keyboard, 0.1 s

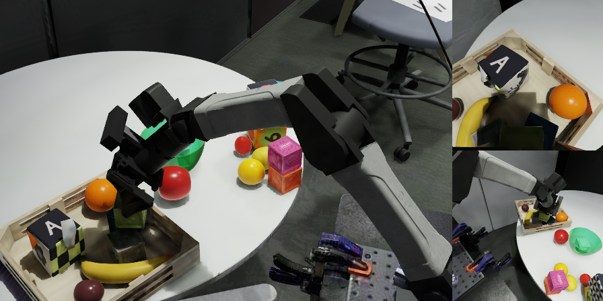R -183 716 765, -73 69 0, -1 0 100, 74. Camera 822, 0 62 79, 100 0 0

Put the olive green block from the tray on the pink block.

> r1
